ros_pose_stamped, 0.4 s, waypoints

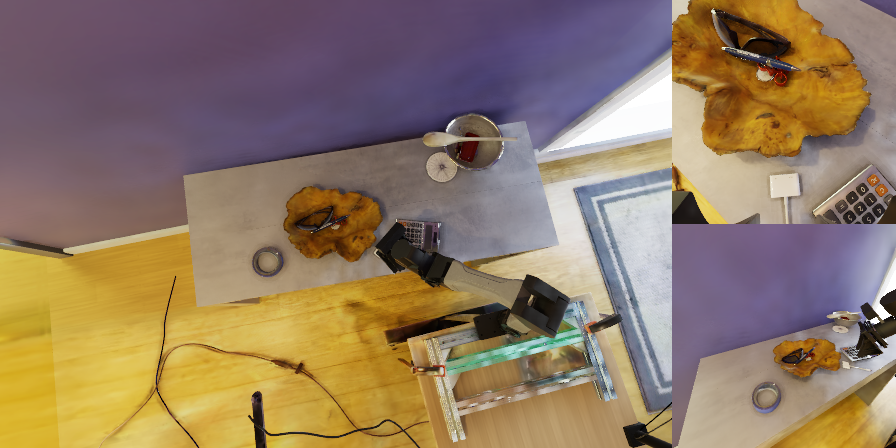R 289 -280 93, 37 -53 -77, -82 -57 0, 46. Camera 491 -169 1360, -4 -18 -98, -97 24 0
pose: {position: {x: 0.2894, y: -0.2797, z: 0.0926}, orientation: {x: 0.834, y: -0.433, z: 0.303, w: 0.159}}
gripper: {position: 0.0462}

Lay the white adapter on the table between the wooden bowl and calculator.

pose: {position: {x: 0.2868, y: -0.2770, z: 0.0942}, orientation: {x: 0.834, y: -0.432, z: 0.305, w: 0.160}}
gripper: {position: 0.0465}
